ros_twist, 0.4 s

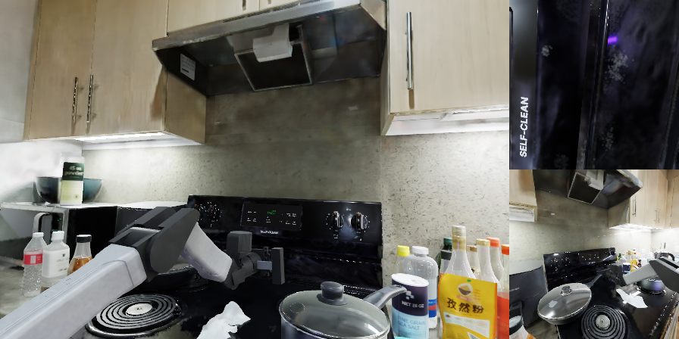R 722 -146 101, 97 -24 -5, -6 -7 -100, 14. Camera -135 -333 317, 97 22 8, 22 -98 3

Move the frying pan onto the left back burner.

twist: {linear: {x: -0.001, y: -0.007, z: -0.029}, angular: {x: -0.04, y: 0.09, z: -0.02}}
gripper: {position: 0.000}
